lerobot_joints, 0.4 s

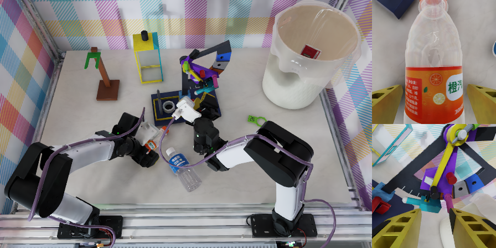R joints 50 108 42 64 50 -51, 384 -56 171, 100 -2 -2, 0 -61 79, 37. L joints -27 85 36 -15 6 14, 266 149 21, 32 -29 -90, -67 -74 0, 84. Camera -166 -6 948, 50 1 -87, -1 -100 -1
{"right_j1.pos": 49.7, "right_j2.pos": 107.7, "right_j3.pos": 42.3, "right_j4.pos": 64.1, "right_j5.pos": 50.4, "right_j6.pos": -50.9, "right_grip.pos": 39, "left_j1.pos": -27.1, "left_j2.pos": 85.1, "left_j3.pos": 36.2, "left_j4.pos": -15.3, "left_j5.pos": 6.4, "left_j6.pos": 14.1, "left_grip.pos": 90}

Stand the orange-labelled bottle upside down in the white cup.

{"right_j1.pos": 49.7, "right_j2.pos": 107.7, "right_j3.pos": 42.3, "right_j4.pos": 64.1, "right_j5.pos": 50.4, "right_j6.pos": -50.9, "right_grip.pos": 40, "left_j1.pos": -27.1, "left_j2.pos": 85.1, "left_j3.pos": 36.2, "left_j4.pos": -14.6, "left_j5.pos": 6.4, "left_j6.pos": 14.1, "left_grip.pos": 91}
